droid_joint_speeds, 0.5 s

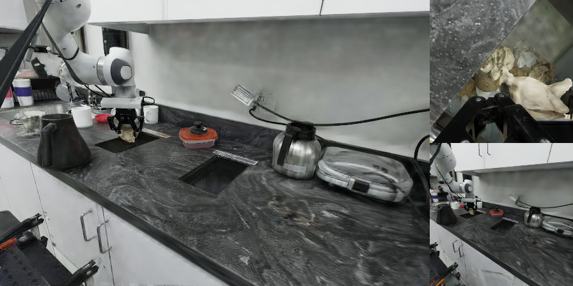R joints 13 27 10 -109 -7 135 -15, 577 237 22, -2 -1 -100, -65 76 0, 56. Camera 46 -507 348, 80 48 -36, 53 -84 7

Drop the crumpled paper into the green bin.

[0.00, 0.00, 0.01, 0.00, 0.00, 0.00, 0.00, 0.82]
